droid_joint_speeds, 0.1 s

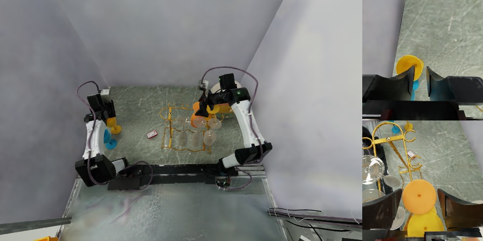R joints 14 83 100 -71 -47 -45, 273 -128 337, 22 81 -54, 96 -27 -1, 87. L joints 16 67 59 -32 2 7, 319 397 216, 75 18 -63, 18 -98 -6, 27. Camera -193 1 961, 52 -4 -85, -2 -100 4

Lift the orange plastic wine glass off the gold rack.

[0.00, 0.00, 0.00, 0.00, 0.00, 0.00, 0.00, 0.00, 0.00, 0.00, 0.00, 0.00, 0.00, 0.68]
